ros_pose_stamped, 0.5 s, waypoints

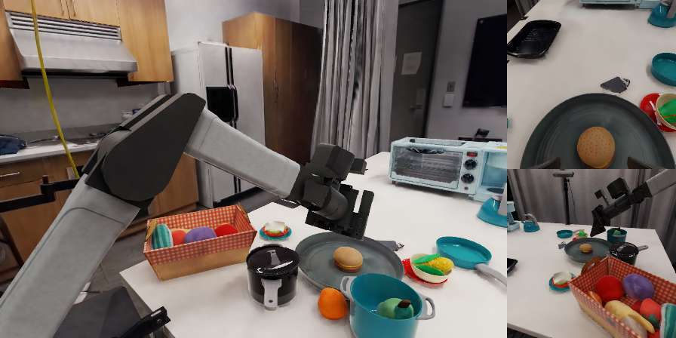R 611 -8 116, 84 20 -51, 22 -98 -1, 74. Camera 120 -319 423, 59 76 -26, 78 -62 -4
pose: {position: {x: 0.6107, y: -0.0081, z: 0.1164}, orientation: {x: -0.864, y: -0.094, z: -0.491, w: 0.061}}
gripper: {position: 0.0740}

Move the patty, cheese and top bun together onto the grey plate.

pose: {position: {x: 0.6115, y: -0.0085, z: 0.1135}, orientation: {x: -0.865, y: -0.090, z: -0.491, w: 0.061}}
